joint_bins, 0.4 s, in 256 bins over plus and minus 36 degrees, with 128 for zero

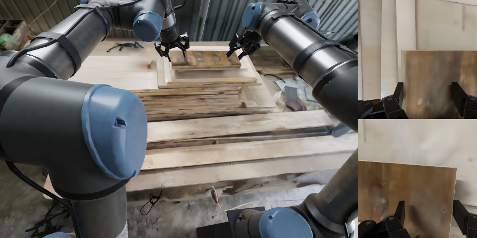R joints -88 -111 -75 -76 110 -2, 678 -324 384, 12 34 -93, 11 -94 -33, 62. L joints -103 -117 -69 -70 74 -19, 675 -57 381, 17 -32 -93, 3 -94 33, 62. Camera 25 43 849, 55 -13 -82, -10 -99 9

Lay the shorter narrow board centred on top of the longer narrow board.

125 120 139 123 128 125 179 126 118 142 124 129 126 179
